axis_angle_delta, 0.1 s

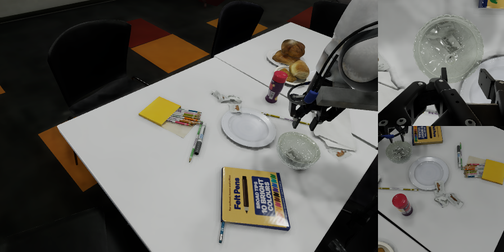R 441 -43 133, 0 1 -100, 66 75 1, 46. Camera 258 536 591, 54 -46 -70, -59 -80 8

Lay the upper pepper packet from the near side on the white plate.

position: 4.4 -0.2 0.0; rotation: -0.64 0.65 -0.40 2.6; gripper: 4.6
